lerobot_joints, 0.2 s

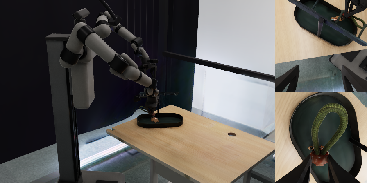R joints -59 18 -87 -76 -34 -23 -40, 383 51 97, -4 31 -95, 17 94 30, 25. L joints -31 101 -43 -135 55 28 -26, 361 252 249, 28 -42 -87, -78 -63 5, 64. Camera 472 -1756 889, -9 94 -34, 100 10 0
{"right_j1.pos": -59.0, "right_j2.pos": 17.9, "right_j3.pos": -87.2, "right_j4.pos": -75.9, "right_j5.pos": -34.1, "right_j6.pos": -23.2, "right_j7.pos": -39.8, "right_grip.pos": 27, "left_j1.pos": -30.7, "left_j2.pos": 101.4, "left_j3.pos": -42.6, "left_j4.pos": -135.1, "left_j5.pos": 55.3, "left_j6.pos": 28.5, "left_j7.pos": -25.7, "left_grip.pos": 72}

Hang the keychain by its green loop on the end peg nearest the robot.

{"right_j1.pos": -56.9, "right_j2.pos": 23.1, "right_j3.pos": -83.8, "right_j4.pos": -76.9, "right_j5.pos": -23.3, "right_j6.pos": -26.7, "right_j7.pos": -39.1, "right_grip.pos": 0, "left_j1.pos": -30.7, "left_j2.pos": 101.4, "left_j3.pos": -42.6, "left_j4.pos": -135.1, "left_j5.pos": 55.3, "left_j6.pos": 28.5, "left_j7.pos": -25.7, "left_grip.pos": 73}
